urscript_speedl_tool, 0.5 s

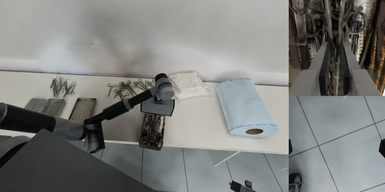R 559 933 97, 14 94 31, 90 1 -43, 82. L 70 654 384, -1 100 0, 99 1 -16, 9. Base. Head 25 50. Camera 723, 1 77 64, 100 -2 0

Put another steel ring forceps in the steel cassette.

speedl(in_tool([0.000, 0.000, 0.000, 0.00, 0.00, 0.00]), a=5) # right
rq_move(0) # right
speedl(in_tool([0.000, 0.002, 0.049, 0.00, 0.00, 0.00]), a=5) # left
rq_move(235) # left
set_base([0.000, 0.000, 0.000])
set_head([0.00, 0.00])
